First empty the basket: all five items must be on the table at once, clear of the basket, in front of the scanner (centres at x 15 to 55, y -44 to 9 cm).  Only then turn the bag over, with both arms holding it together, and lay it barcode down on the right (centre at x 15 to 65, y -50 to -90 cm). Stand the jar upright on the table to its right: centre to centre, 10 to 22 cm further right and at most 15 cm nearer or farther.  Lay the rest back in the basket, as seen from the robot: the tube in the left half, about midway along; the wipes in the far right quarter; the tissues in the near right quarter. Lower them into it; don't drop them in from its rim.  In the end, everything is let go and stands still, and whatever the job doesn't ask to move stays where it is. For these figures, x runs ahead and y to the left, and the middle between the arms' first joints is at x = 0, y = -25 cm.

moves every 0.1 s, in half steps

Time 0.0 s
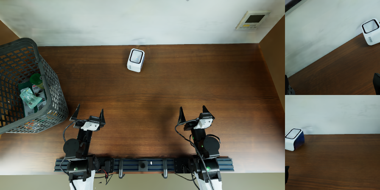C569 R555670301492507599599507508100 L438666303510502599586550490101

L486486505492494502500
L472474507484486503500
L445438517472474507500
L423392524471466513500
L404374535469462516500
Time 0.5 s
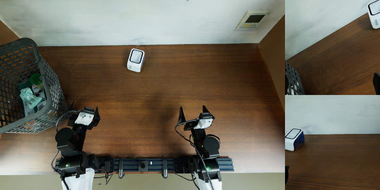C569 R555670301492507599599507508100 L430663306498527596587548489101

L398374541467462516500
L392382543469462512500
L390384545470462507500
L384396542474456493500
L382406542475452483500
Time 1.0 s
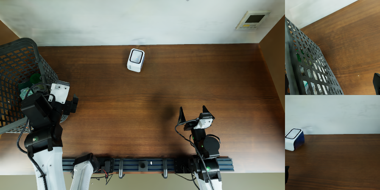C569 R555670301492507599599507508100 L409647314475558578590544496101

L380420538481444471500
L380428538488438463500
L382432536496434460500
L386442536500434460500
L392448533502436466500
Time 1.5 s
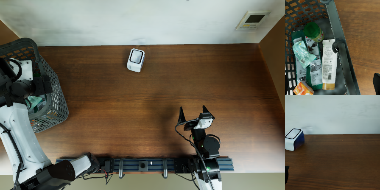C569 R555670301492507599599506508100 L386639321468579553594520526101

L395454531505438470500
L401460529507442476500
L405464527509446482500
L415468522509452488500
L421470520512458491500
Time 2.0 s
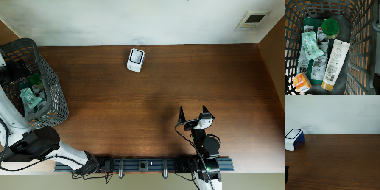C569 R555670301492507599599506508100 L368636326467586540582505556101

L431472517514464497500
L437474515516468501500
L450478510516474503500
L458482506514478503500
L474488499510484504500
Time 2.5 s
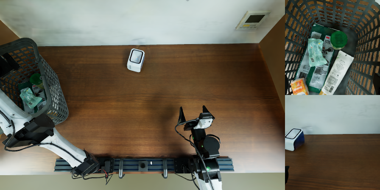C569 R555670301492507599599506508100 L359633329462584540572500569101

L482490499506490504500
L488492499504494504500
L490492496502496504500
L492488492502496504500
L492482492504496506500
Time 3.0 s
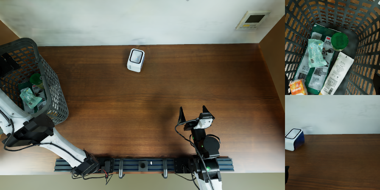C569 R555670301492507599599506508100 L357634330462584540571499571101

L494482492504496504500
L496484494
L500484496
L500492500
L500506502
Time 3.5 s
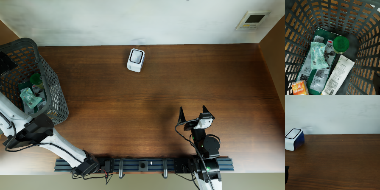C569 R555670301492507599599506508100 L357630329459581542570499572101

L498514504
L496516504
L498514504
L498510504
hold
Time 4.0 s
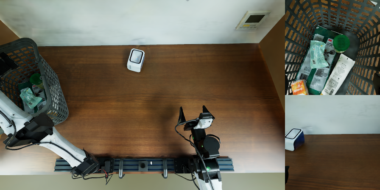C569 R555670301492507599599506508100 L357632329460582540570499572101

hold
hold
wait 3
L498510504498504500500
L494522508496506498500
L489550517494512496500
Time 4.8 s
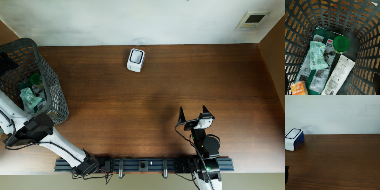C569 R555670301492507599599506508100 L355635331460583540570499571101

L485572519492520494500
L487588521492528494500
L489590529494536496500
L496596540496538496494
L502602550496538496494
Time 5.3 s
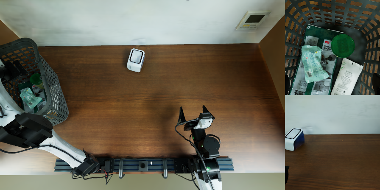C569 R555670301492507599599506508100 L349656338468586540579501561097

L508606550494532496494
L510616550492526494500
L510612538492520494500
L514598533494516494500
L517564521496512494500
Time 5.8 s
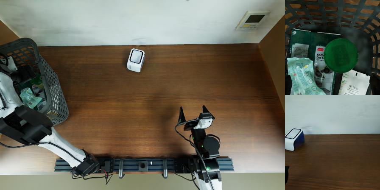C569 R555670301492507599599506508100 L346673345472587541584502554093

L519538513498510496500
L519522511498508496500
L520518509498508496500
L520516509498508496500
L520516509498508496500
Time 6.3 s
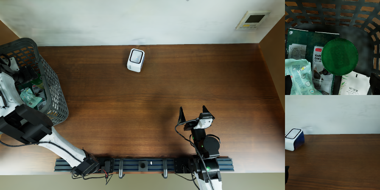C569 R555670301492507599599506508100 L347675346473587541585502553093

L516516507498508496500
L512514503498506498500
L506510500
L502506500
L498498502
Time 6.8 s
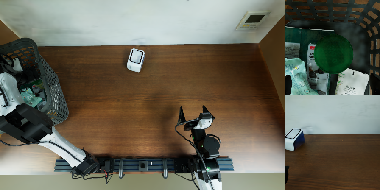C569 R555670301492507599599506508100 L349678346475588541587501550093

L498496502
hold
hold
L495518512502498500500
L491536522
L491566526498496496500
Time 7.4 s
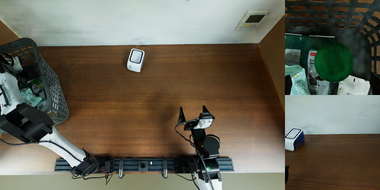C569 R555670301492507599599506508100 L347679349474586543587502550093

L491590524496496494500
L491584518496494494500
L493570510496494494500
L492548506498494496500
L494538506
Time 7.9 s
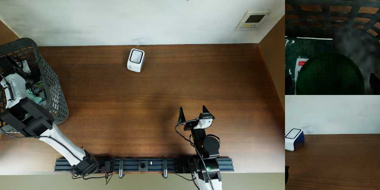C569 R555670301492507599599506508100 L346693354475587542587501550093

L496526502
L500518498
L500512496
L500508496
L500508496
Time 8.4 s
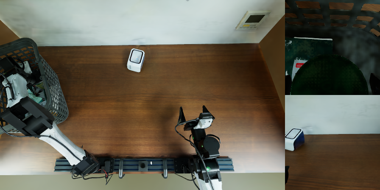C569 R555670301492507599599506508100 L345695354476587542587500550093

L500506498
L498506498
L498504498
L498504498
hold
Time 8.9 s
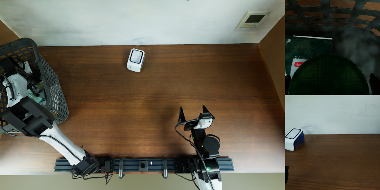C569 R555670301492507599599506508100 L346696354476588541586499551093

hold
hold
L498500498500500502460
L498500500500500502460
L500500498500500500460
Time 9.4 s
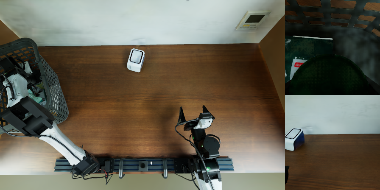C569 R555670301492507599599506508100 L345696354476588541586500551067

L500498498500500500460
L500498498500500500460
L500500498500500500460
L500472498
L500444500
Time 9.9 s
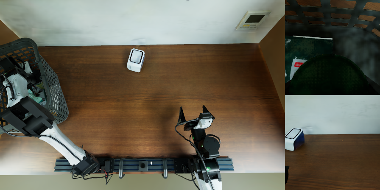C569 R555670301492507599599506508100 L346696353477589540586499551067

L502392498504506508490
L496344506513512517490
L500306504521522529490
L504270504530530541490
L518248495533536550490
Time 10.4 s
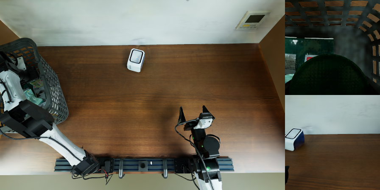C569 R555670301492507599599506508100 L348683351477589540589503546067

L528234491533538558490
L548244490529538563490
L562266491525538563490
L580294492521534561490
L588312490519530559490
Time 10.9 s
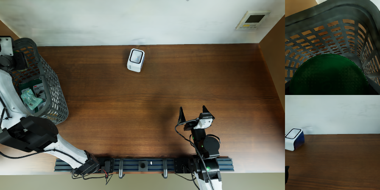C569 R555670301492507599599506508100 L358639352461568562592530526067

L608334489521528551490
L622348488522526543490
L642392491517526525490
L652430495515526511490
L650480497508524496490
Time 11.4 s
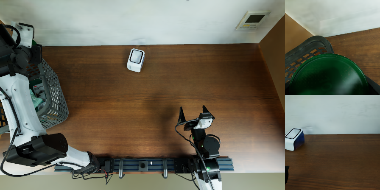C569 R555670301492507599599506508100 L386625354465557574590543509067

L644512497501522486490
L632536494497516478490
L628546492495514474490
L622550488493510474490
L620552488493510474490
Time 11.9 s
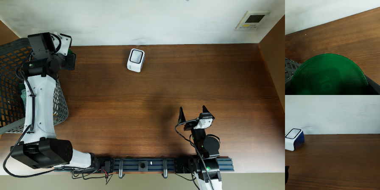C569 R555670301492507599599506508100 L414645356484571568595530491067

L618554488491508474490
L616556490491508474490
L614560494491508476490
L616574496487508477490
L616588498485506477490
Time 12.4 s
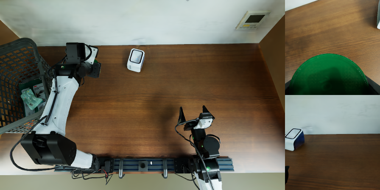C569 R555670301492507599599506508100 L438664353498581558597516480067

L614600500483506479490
L610604499483504479490
L606602499485502481490
L588594498489500483490
L572588498491500484490
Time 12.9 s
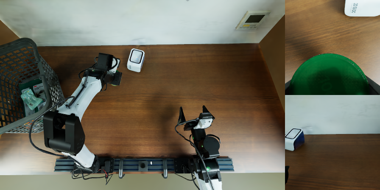C569 R555670301492507599599506508100 L458687353507587548597506475067

L542572500495498488490
L522558501500498492490
L510540502500498494490
L508530504
L508510506
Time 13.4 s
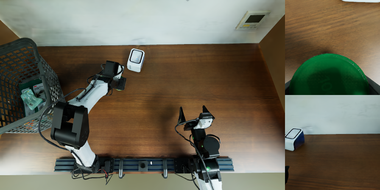C569 R555670301492507599599506508100 L462702352509589546597502476067

L508498506504502496490
L508494504
L508494502
L508494502
L508494502
L508494502
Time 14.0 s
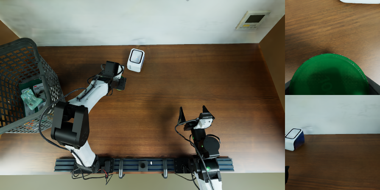C569 R555670301492507599599506508100 L462702352509588546597502476067

L506494502
L506494502
L504494502
L502494502
L500494502
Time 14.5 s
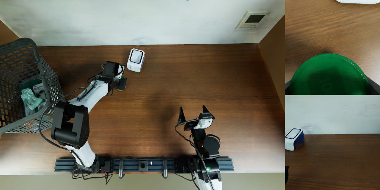C569 R555670301492507599599506508100 L463703352511588546597501475067

L498494504
L498494502
L498494502
L498494502
L498494502
L498494502
L498494502
L498496502
L498496502
L498496502
L498496502
L498496502
L500496502
L498494500500498500522
L498492500500500500522
L498472492500500500518
L495452486
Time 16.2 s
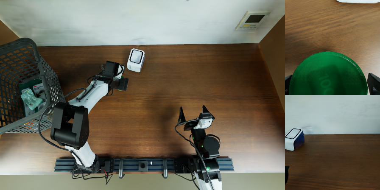C569 R555670301492507599599506508100 L463701351511588545597501475087

L487414477502498500500
L481386475506496500500
L455362484512492499500
L430352493518486501500
L398360497518478503500
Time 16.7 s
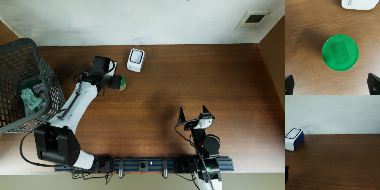C569 R555670301492507599599506508100 L455679344509587548598501480087

L388370498518476505500
L380378496518474509500
L378382496521474511500
L373384492523472511500
L369386490521470511500
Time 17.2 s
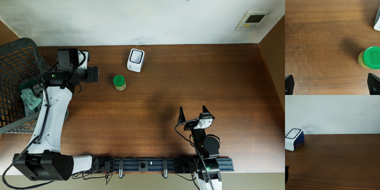C569 R555670301492507599599506508100 L434657343497581559600505498087

L365392487520464509500
L365396485520462509500
L359412477518454501500
L353424473518446493500
L346448470517436477500
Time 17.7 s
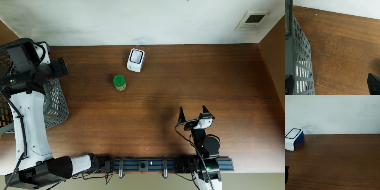C569 R555670301492507599599506508100 L401635338474570566595504532087

L344472470516428465500
L345512474512428457500
L349542477508430452500
L361578479496444458500
L369594480486456467500
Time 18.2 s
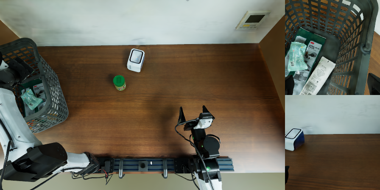C569 R555670301492507599599506508100 L369637329460574554568484572087

L385618484471476479500
L391630485461490488500
L401642487452502494500
L403646485448512501500
L413640484450518502500
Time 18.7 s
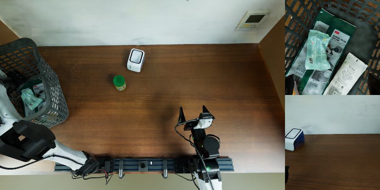C569 R555670301492507599599506508100 L350663327464588532563497578087

L423632484456520504500
L440610493470516505500
L454596498480510505500
L476572493486506501500
L489564487484502495500
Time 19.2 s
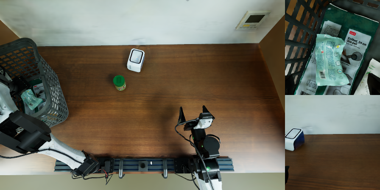C569 R555670301492507599599506508100 L341676327462589525568508572087

L493554484486500493500
L493548486488500495500
L493544486488500495500
L493544486488500495500
L495540488490498494500
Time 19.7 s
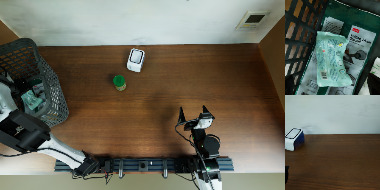C569 R555670301492507599599506508100 L340680327463590522569510572087

L500526492494498496500
L502512494
L502502498
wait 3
L498522500498502496500
L496548498498506494500
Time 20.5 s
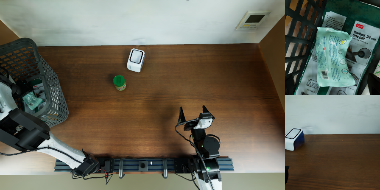C569 R555670301492507599599506508100 L340683326464591520569511572087

L488576503496506494500
L486592509498506494500
L489584513500506494500
L493570512500504496500
L493550514
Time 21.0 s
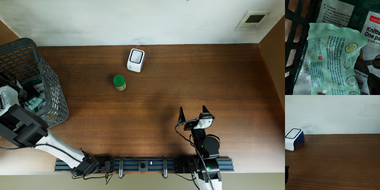C569 R555670301492507599599506508100 L336700326466593517570512571087

L495538512
L498524510
L500514508
L500506508
L500504508
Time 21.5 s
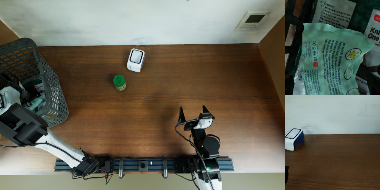C569 R555670301492507599599506508100 L336703326466593517570512571087

L500504508
L502506506
L502504504
L502504502
hold
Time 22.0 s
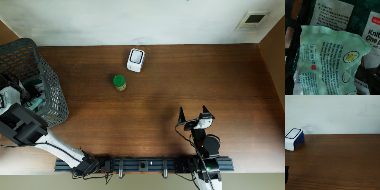C569 R555670301492507599599506508100 L336703327467592519570511570087

hold
hold
hold
L500500500500500500460
L500500500500500500460
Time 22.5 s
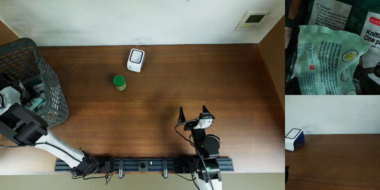C569 R555670301492507599599506508100 L336704327468593519571510570066

L500500500500500500460
L500500500500500500460
L500500500500500500460
L500500498500500500460
L500500500500500500460
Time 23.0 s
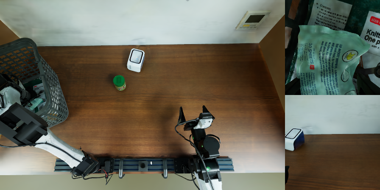C569 R555670301492507599599506508100 L336704327468593519571510570062

L500470500
L498442498
L506392506508496502490
L507346518518492505490
L517306527534488508490
